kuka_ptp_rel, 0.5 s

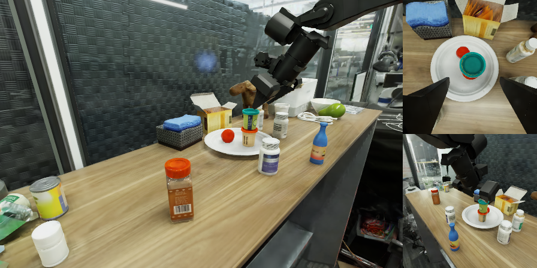R joints 3 117 104 -44 0 0, 520 24 142, 54 3 -84, 5 -100 0, 76. Camera 214 554 277, 68 -64 -36, -69 -72 -2

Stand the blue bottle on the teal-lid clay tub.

PTP_REL {A1 -1.57, A2 -19.22, A3 -25.32, A4 9.60, A5 0.26, A6 0.12}
GRIP(77.1)
